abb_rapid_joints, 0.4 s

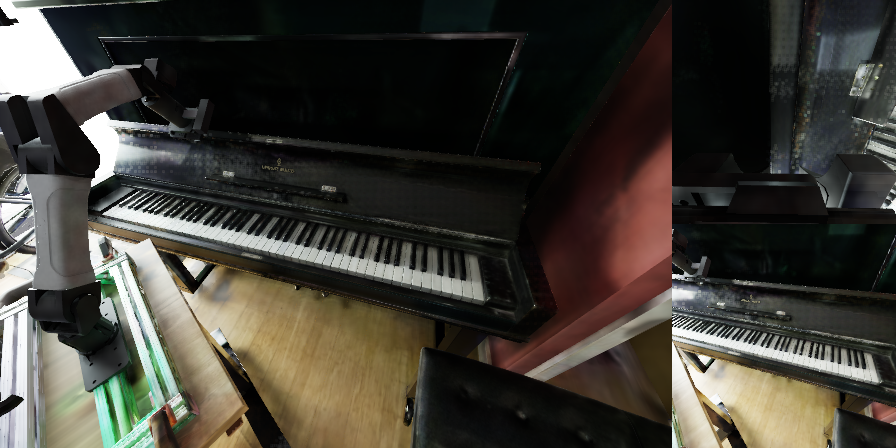R joints 41 130 130 -54 6 98, 423 407 212, 51 31 -80, -68 -42 -60, 44. Camera 229 -495 537, 48 54 -69, 72 -69 -4
MoveAbsJ [41.3,129.8,130.0,-53.6,5.8,97.5], vmax, fine, tool0;
g_MoveTo 44.3;

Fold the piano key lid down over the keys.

MoveAbsJ [40.9,132.0,132.4,-54.1,6.8,98.8], vmax, fine, tool0;
g_MoveTo 51.7;
